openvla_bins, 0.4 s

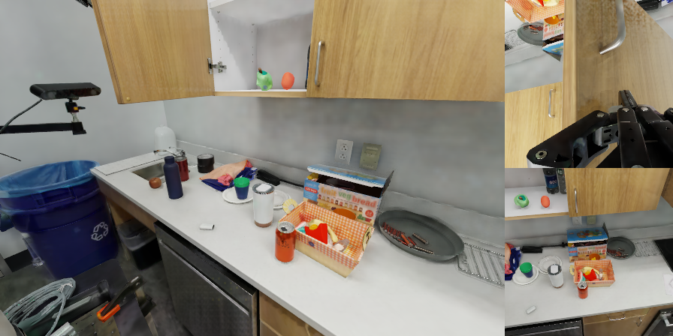R -338 -359 457, 71 42 57, -46 -34 82, 0. Camera 531, -2 -93 -38

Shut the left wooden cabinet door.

164 132 118 128 123 126 1
